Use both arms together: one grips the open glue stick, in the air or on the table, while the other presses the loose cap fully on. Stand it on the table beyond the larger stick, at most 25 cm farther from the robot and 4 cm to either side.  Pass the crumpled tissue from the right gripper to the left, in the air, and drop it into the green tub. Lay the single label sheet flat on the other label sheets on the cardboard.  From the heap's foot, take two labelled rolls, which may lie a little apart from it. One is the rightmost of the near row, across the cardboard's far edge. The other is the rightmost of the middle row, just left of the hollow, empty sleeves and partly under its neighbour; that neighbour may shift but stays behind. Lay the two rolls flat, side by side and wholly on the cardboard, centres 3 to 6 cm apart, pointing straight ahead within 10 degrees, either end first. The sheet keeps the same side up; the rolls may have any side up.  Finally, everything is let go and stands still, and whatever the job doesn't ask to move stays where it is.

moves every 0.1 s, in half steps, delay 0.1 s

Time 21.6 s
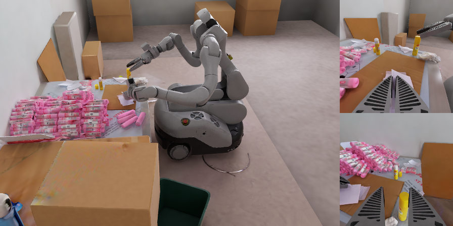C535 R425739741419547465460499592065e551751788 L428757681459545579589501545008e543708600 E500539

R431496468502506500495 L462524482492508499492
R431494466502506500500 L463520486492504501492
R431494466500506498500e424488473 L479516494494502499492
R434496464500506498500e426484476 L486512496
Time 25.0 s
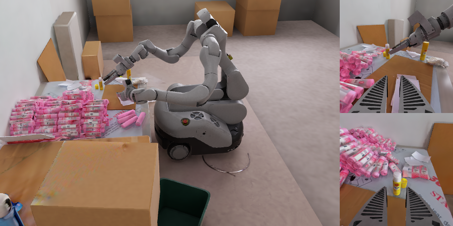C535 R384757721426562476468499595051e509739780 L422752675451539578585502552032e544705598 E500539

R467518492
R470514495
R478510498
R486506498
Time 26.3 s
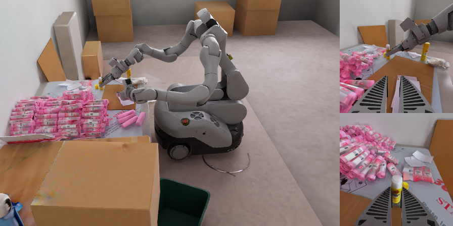C535 R376761720425562477469498595023e506737780 L421751675450539577585503553032e544705599 E500539

R503470510 L469502543498490498500
R504468517498494500490e484484534 L462500552498488498506
R504468523498490500490e482480552 L460500556498488498506
R498474540502486500490 L458498556496490498506
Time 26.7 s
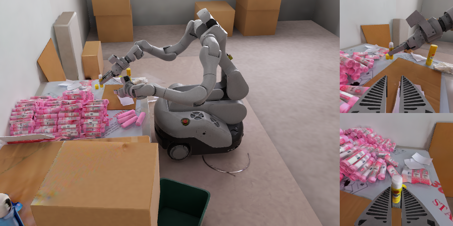C535 R377756722426563474467499594023e504735784 L415751684445540573581502559035e540708601 E500539

R499482542502482500490 L458498556496490498500
R502492551502480500490 L456494555496488500505
R502498555502480500490 L458496556496488500500
R497496560502480502490e507458597 L459496558498488498505
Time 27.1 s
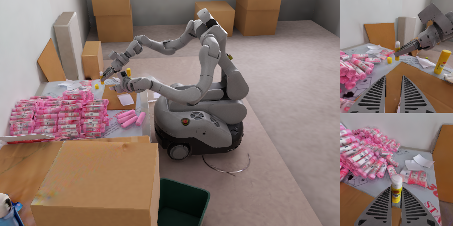C535 R378754730432563463452499588023e503729800 L406751696439543567575502566040e531713607 E500539

R498498558502478502490e510454592 L457496558498488498500
R496500558502482502490 L457496558496490498505
R496504550502484500490 L458496556496490498500
R500510536500488500490 L452502547496488498500e453524557
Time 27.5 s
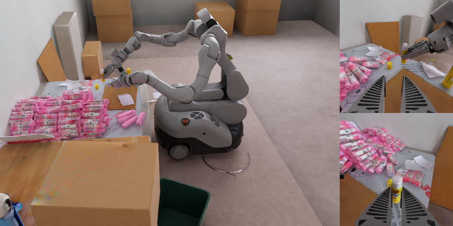C535 R379755738437563454441499580023e504723813 L399751706436544562570502571044e524717614 E500539

R496510532500492502490 L451512543496488498500e457522560
R498520516 L453522539498488498500
R501526508 L454524529498490498500
R504522502 L466520518498492498500
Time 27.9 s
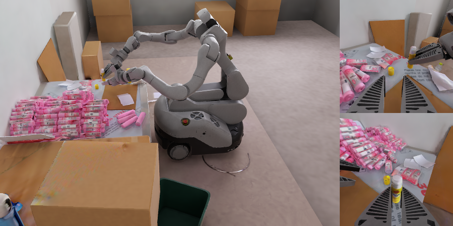C535 R378756742439562451437498577023e506721818 L390753714431546556564502577045e516720624 E500539

R504518500 L468512513498494500500
R504518500 L473512511498494500500
R504514500 L475510509498494500500
R504512498 L481510508
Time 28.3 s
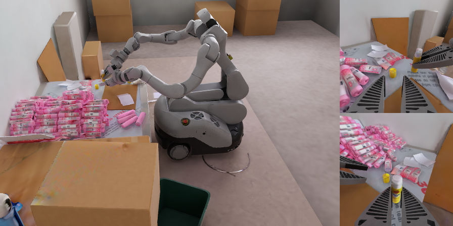C535 R378759743439562451437498577023e506721818 L384757717429547553560501580045e512721630 E500539

R504512498 L485508506498496502500
R504512498 L488506503
R504510498 L489506505
R504510498 L490510503
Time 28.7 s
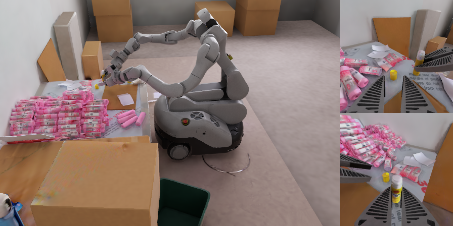C535 R378760743439562451437498577023e507722818 L382757718428547551559502581045e510721632 E500539

R504510498 L490506503498498500500
R504510498 L489506505
R504510498 L490506503
R504508496 L494504499
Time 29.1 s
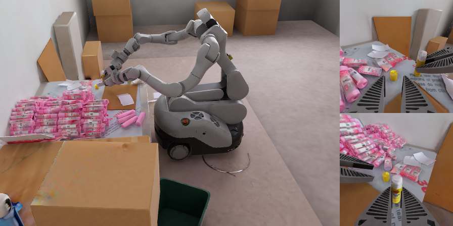C535 R378760743439562451437498577023e507722818 L380759719428548551559502581045e509721633 E500539

R504508496 L496502500
R504506498
R504506498
R502504498
